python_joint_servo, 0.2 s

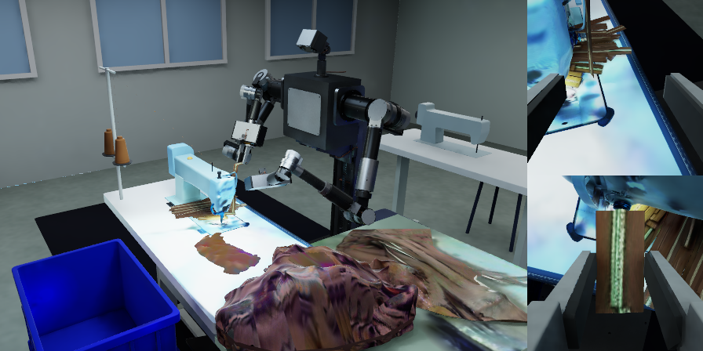R joints 139 -103 -119 -116 11 140 29, 359 -79 249, 40 13 -91, 23 -97 -3, 24. L joints -111 -79 109 -110 -81 97 53, 417 139 217, -23 -86 -46, -97 25 0, 49. Camera 1343 1538 869, -53 -78 -34, -83 56 0
right.servo_j([2.426, -1.804, -2.071, -2.024, 0.192, 2.439, 0.505])
right.gripper.move(0.024)
left.servo_j([-1.941, -1.380, 1.905, -1.927, -1.418, 1.688, 0.924])
left.gripper.move(0.049)

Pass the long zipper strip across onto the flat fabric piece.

right.servo_j([2.409, -1.785, -2.072, -2.040, 0.250, 2.374, 0.444])
right.gripper.move(0.017)
